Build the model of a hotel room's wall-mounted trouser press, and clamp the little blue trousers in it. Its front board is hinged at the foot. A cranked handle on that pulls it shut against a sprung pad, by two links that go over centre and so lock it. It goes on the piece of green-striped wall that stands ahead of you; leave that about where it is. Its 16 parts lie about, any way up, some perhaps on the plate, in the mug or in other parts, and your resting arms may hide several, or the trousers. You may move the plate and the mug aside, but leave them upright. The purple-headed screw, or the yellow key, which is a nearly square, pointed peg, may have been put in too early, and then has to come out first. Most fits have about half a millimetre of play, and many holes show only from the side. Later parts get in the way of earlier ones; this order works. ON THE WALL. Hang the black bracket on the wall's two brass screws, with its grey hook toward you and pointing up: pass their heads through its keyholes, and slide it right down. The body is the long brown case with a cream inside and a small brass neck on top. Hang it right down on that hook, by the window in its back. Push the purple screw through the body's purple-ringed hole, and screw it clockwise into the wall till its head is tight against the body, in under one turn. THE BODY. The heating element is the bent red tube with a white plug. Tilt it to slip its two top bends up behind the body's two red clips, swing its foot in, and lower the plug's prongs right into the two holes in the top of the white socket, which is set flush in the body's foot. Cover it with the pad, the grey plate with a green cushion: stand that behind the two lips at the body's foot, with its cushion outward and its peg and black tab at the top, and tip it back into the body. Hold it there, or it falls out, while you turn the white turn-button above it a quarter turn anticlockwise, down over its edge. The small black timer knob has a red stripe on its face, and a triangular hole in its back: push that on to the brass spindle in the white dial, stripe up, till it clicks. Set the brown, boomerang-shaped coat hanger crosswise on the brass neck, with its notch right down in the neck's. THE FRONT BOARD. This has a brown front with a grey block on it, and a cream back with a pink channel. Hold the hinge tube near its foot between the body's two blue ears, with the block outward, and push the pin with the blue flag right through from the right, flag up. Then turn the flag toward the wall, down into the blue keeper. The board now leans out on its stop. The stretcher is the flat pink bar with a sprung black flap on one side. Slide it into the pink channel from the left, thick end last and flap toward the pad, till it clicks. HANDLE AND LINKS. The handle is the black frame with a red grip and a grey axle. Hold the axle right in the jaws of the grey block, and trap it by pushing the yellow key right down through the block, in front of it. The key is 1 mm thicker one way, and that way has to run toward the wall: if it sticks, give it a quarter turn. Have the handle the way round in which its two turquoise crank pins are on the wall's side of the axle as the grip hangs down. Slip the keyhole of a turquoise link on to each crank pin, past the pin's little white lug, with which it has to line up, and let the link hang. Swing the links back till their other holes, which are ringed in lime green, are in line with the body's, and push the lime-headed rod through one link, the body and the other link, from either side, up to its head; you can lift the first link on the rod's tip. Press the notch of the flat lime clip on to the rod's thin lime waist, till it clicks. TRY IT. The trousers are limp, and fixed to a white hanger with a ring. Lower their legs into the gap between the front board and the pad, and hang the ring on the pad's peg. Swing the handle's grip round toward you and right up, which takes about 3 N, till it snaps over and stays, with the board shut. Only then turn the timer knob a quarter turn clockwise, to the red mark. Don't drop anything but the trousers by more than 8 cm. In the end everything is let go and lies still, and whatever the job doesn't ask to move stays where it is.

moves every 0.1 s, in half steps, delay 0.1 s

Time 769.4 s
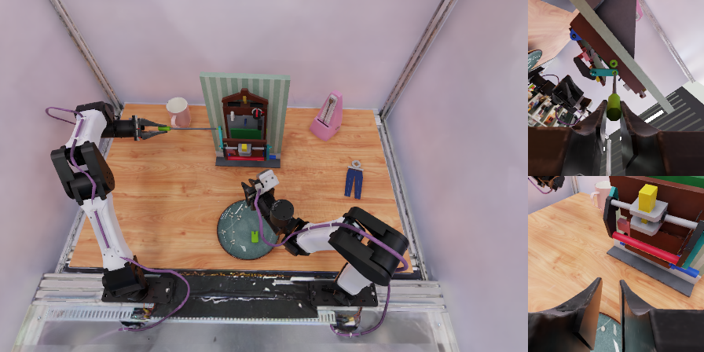C560 R491690356445499583583500555019 L424680400592528527499433574015

L522484503510502505490
L524484501510504505490
L524478503512504507490
L524474501513504509490
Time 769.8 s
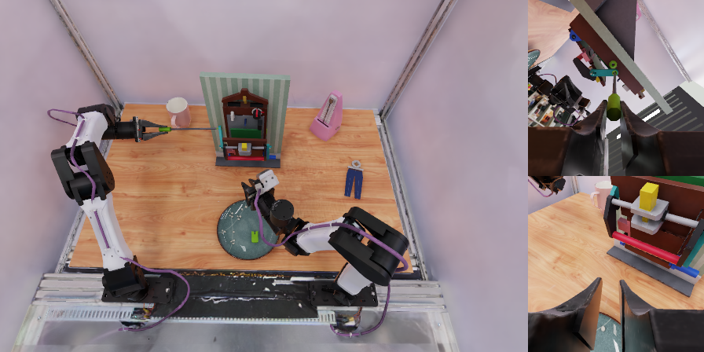C560 R491690356445499583583500555019 L424681400592527527497434575015

L522474501513504509490
L522476499513504509490
L524476499511506509490
L522478499508504508490
